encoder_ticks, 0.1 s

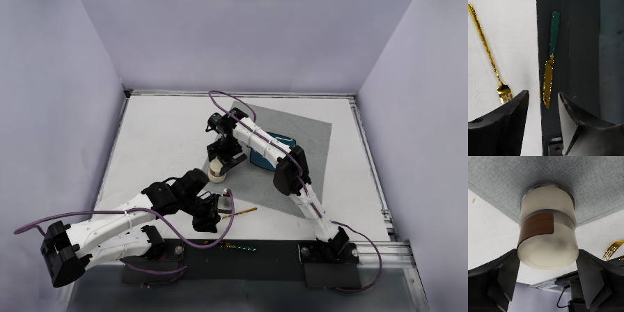R joints 46 144 141 -84 -7 98, 305 93 89, -6 12 -99, -79 -61 -3, 64. L joints -53 53 37 -40 35 23, 63 86 129, -17 -72 -68, -98 2 21, 33. Camera -178 33 962, 52 0 -86, 1 -100 1
2571,3684,3649,1092,1964,3168,64,1449,2653,2474,1593,2441,2309,33

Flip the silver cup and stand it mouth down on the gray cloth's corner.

2571,3691,3656,1083,1965,3169,41,1449,2653,2474,1593,2441,2309,32
